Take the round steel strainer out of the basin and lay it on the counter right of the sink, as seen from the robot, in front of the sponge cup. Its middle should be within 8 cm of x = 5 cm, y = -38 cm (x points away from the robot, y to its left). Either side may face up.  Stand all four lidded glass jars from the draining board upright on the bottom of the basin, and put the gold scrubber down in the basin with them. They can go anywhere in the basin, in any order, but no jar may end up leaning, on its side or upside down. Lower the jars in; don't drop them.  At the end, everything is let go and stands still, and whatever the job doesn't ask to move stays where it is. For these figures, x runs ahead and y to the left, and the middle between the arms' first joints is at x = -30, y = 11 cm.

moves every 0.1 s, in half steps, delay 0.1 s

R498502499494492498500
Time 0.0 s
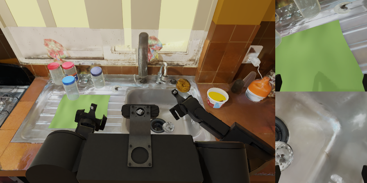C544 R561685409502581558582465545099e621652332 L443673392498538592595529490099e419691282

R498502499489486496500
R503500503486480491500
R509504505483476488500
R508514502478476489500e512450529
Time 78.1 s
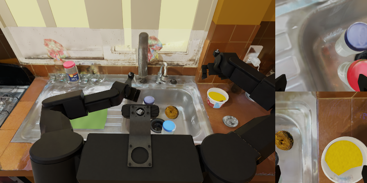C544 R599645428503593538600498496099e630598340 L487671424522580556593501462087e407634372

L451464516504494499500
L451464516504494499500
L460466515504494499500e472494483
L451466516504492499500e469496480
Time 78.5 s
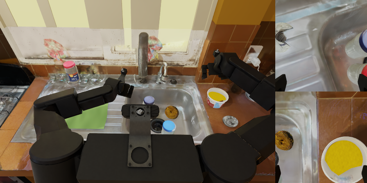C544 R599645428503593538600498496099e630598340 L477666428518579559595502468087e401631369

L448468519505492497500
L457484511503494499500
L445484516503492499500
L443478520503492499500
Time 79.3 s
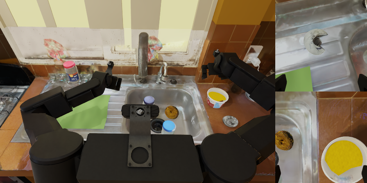C544 R599645428503593538600498496099e630598340 L462660434515577562597501475087e392628363

L414468532504484499500
L421468532504486499500
L425468531506488500500
L423470530506486500500e476496476
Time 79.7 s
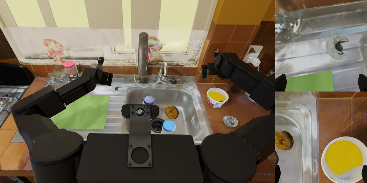C544 R599645428503593538600498496099e630598340 L448656440510576564599501484087e387626359

L421470530504486499500e478498478
L423474530504486499500
L419488525502486501500
L419486525502486501500
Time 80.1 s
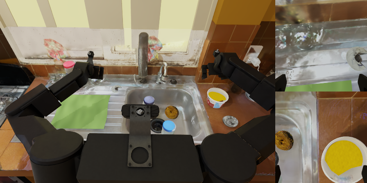C544 R599645428503593538600498496099e630598340 L434652446505574567600501491087e384625356

L418478526503486499500
L422478528504486499500
L419470529506486500500
L422472528504486499500
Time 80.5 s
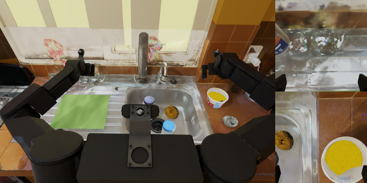C544 R599645428503593538600498496099e630598340 L421650451500574568600501499087e381623354

L418472528504484499500e494496494
L419472529504486499500e495496494
L448480517504490499500
L457488511502492501500
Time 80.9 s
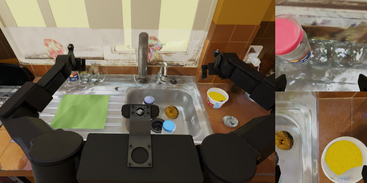C544 R599645428503593538600498496099e630598340 L408647456495572569600500507087e381622353

L460482515502494501500
L448480517502490501500
L465482510502494501500
L477484507503496499500
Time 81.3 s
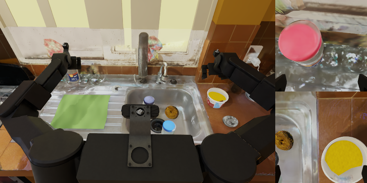C544 R599645428503593538600498496099e630598340 L401646459492572569599501511087e381621353

L479484508
L474482509504496499500
L476480509504496501500
L481482507
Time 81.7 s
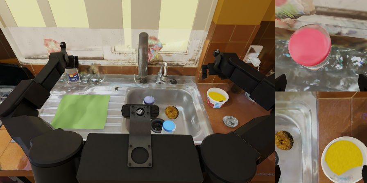C544 R599645428503593538600498496099e630598340 L398646460491572569599500513087e381621353

L483482507504496501500
L484484505
L484484505
L486484504
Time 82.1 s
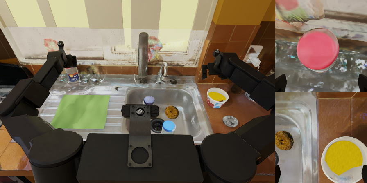C544 R599645428503593538600498496099e630598340 L395645461490572569599500514087e381620353

L492484504
L497486501
L499486502
L500484500
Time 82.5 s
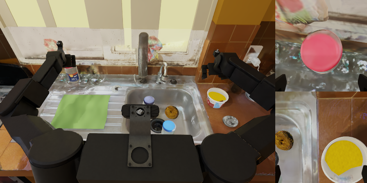C544 R599645428503593538600498496099e630598340 L394645461489572569599500515087e381620353

L500484500
L502488501
L502492501
L500496500
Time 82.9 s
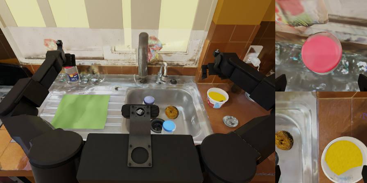C544 R599645428503593538600498496099e630598340 L394644462489571569599500515087e381619353

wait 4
L499522502498500499500
L499546504494502498500
L498570508492502498500
L493590508490498497500
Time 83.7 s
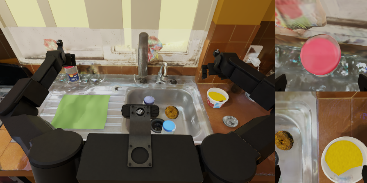C544 R599645428503593538600498496099e630598340 L393646463490570571599501513087e381620354

L498590520489498496500
L500580532490498497500
L496560539492496498500
L492546537494496500500
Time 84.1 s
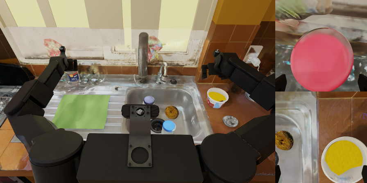C544 R599645428503593538600498496099e630598340 L394659468491573568599500513087e385623358

L489524528
L491514516
L494516506
L498516506
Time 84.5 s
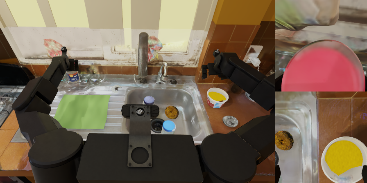C544 R599645428503593538600498496099e630598340 L392660472490573568599500515087e389623362

L505512506
L505510506
L503510503498500499470
L502512501497500501470
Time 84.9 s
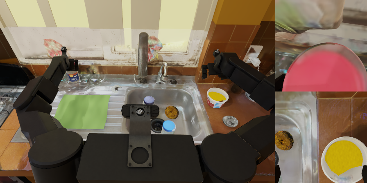C544 R599645428503593538600498496099e630598340 L392660473490573568599500515082e390623363

L504512499496500501482
L504512499496500501488
L502512501498500499488
L503512499498500499488
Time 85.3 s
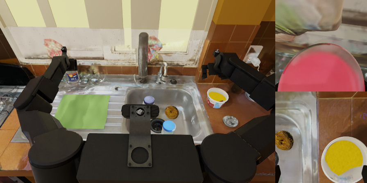C544 R599645428503593538600498496099e630598340 L392660473490573567599500515071e390622363

L503506499
L503502499
L503490499
L503476499
L504456493
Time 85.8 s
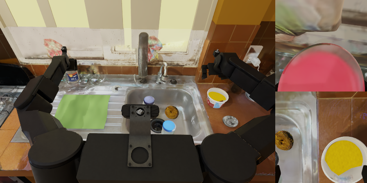C544 R599645428503593538600498496099e630598340 L392660473490575566599500515071e390622363

L505434491
L507438498506504500490e488494490
L499450504508502501490e492498493
L499472502508500496490
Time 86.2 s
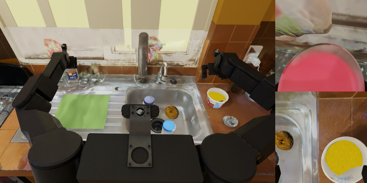C544 R599645428503593538600498496099e630598340 L392654472489575565599501515071e390621363

L503486499
L504486499
L502484501
L500486500
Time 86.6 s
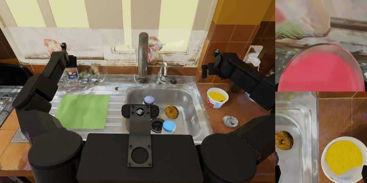C544 R599645428503593538600498496099e630598340 L394654472490575565599501514071e389621362

L496490499
L496494499
L498496499
hold
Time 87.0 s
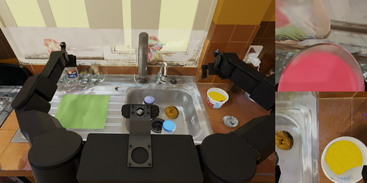C544 R599645428503593538600498496099e630598340 L393653471490574566599500514071e388621362

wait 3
L519498485500504500490
L539498470500508500490
L559498458502516501490
L568502452499518502490
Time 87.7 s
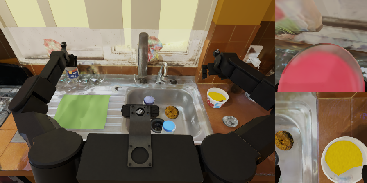C544 R599645428503593538600498496099e630598340 L398651467493574567599499511071e386622359

L567500454499516502490
L566496456502516501490
L569494455502518501490
L563498455500516500490
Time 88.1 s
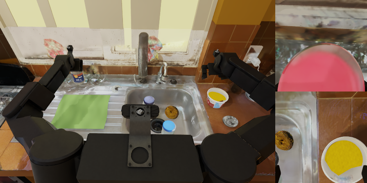C544 R599645428503593538600498496099e630598340 L410651458499574567600500501071e382625354

L562500457500516500490
L562500457500514500490e496522486
L563500455500514500490e498524487
L564498457502516501490
